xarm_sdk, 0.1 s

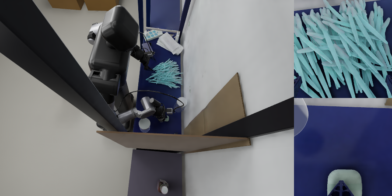R 370 -224 36, 60 3 -80, 5 -100 0, 0. L 239 217 113, 80 -13 -58, -15 -99 0, 103. Camera 235 -549 1176, -3 39 -92, 100 8 0
right.set_servo_cartesian([370.1, -223.9, 36.5, 179.9, -36.8, 3.0])
right.set_gripper_position(0)
left.set_servo_cartesian([239.1, 216.7, 113.2, 179.8, -54.3, -8.7])
left.set_gripper_position(850)

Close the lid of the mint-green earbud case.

right.set_servo_cartesian([370.3, -222.2, 35.9, 180.0, -36.8, 2.9])
